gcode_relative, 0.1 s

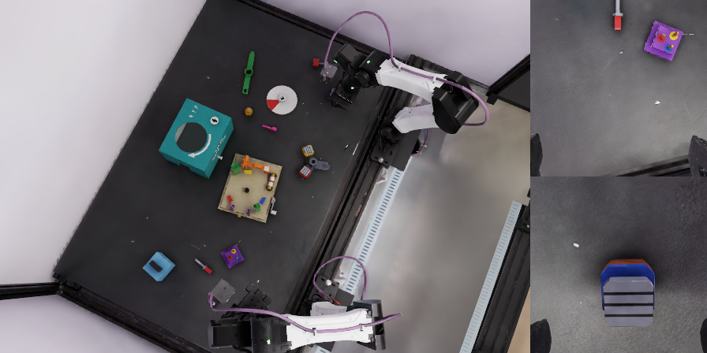R 212 -352 55, 23 2 -97, -1 -100 -3, 80. L 217 373 241, 36 -10 -93, -26 -97 0, 80. Camera 192 275 1369, 9 -20 -98, -90 -43 0

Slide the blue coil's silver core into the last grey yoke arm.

T1 G91 G1 X-0.1 Y-0.3 Z0.3 A-0.1 B-0.1 C-0.4 S79.9
T2 G91 G1 X0.0 Y0.0 Z0.0 A0.0 B0.0 C0.0 S80.3
